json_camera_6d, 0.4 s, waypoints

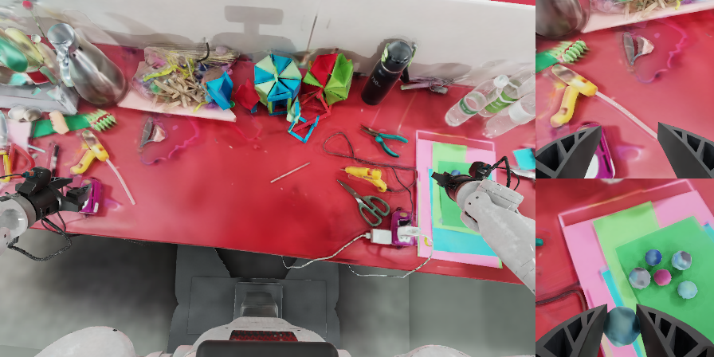R 510 13 905, 21 -21 95, 88 46 -10, 24. L -466 15 786, 15 -31 94, 95 30 -5, 58. Camera 967, 3 -27 -96
{"right": {"position": [0.510, 0.013, 0.905], "rotation": [0.415, -0.865, -0.282, 0.885, 0.456, -0.096], "gripper": 0.024}, "left": {"position": [-0.466, 0.015, 0.786], "rotation": [0.269, -0.902, -0.337, 0.952, 0.303, -0.049], "gripper": 0.058}}

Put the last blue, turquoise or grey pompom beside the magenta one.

{"right": {"position": [0.566, 0.036, 0.970], "rotation": [0.484, -0.832, -0.272, 0.838, 0.530, -0.129], "gripper": 0.018}, "left": {"position": [-0.466, 0.015, 0.786], "rotation": [0.269, -0.902, -0.338, 0.952, 0.302, -0.048], "gripper": 0.058}}
